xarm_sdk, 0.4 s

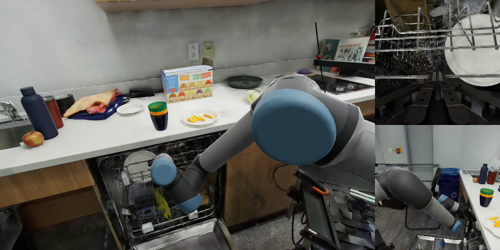R 846 -90 -129, 50 -72 -48, 82 57 0, 1. Camera 444 457 366, 39 -80 -45, -91 -41 -7
arm.set_servo_cartesian([846.5, -90.0, -129.4, 179.6, 61.6, 124.5])
arm.set_gripper_position(12)

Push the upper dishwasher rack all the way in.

arm.set_servo_cartesian([847.9, -92.4, -129.5, 179.8, 61.6, 124.5])
arm.set_gripper_position(5)
